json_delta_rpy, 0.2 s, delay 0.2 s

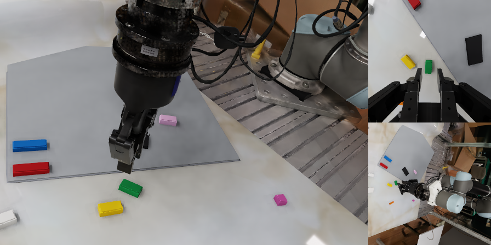R 575 43 66, 0 1 -100, -85 -53 0, 29. Camera 833 290 427, -65 -45 -61, -70 67 25

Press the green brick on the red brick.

{"arm": {"position": {"x": -1.2, "y": 1.6, "z": -1.7}, "rotation": {"roll": 0.0, "pitch": 0.0, "yaw": -0.7}, "grip": 0.32}}
